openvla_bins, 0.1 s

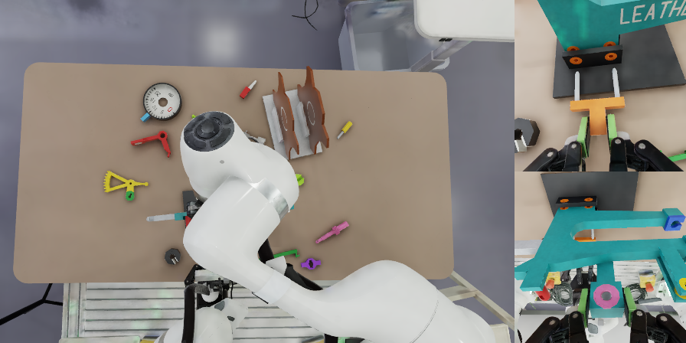R -67 105 781, -1 47 88, 99 -10 6, 37. L -121 221 969, -11 -66 75, 99 -8 7, 18. Camera 1020, 6 -8 -99

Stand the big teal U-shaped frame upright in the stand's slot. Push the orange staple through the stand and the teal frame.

128 128 130 127 128 128 1 128 128 128 128 128 128 1
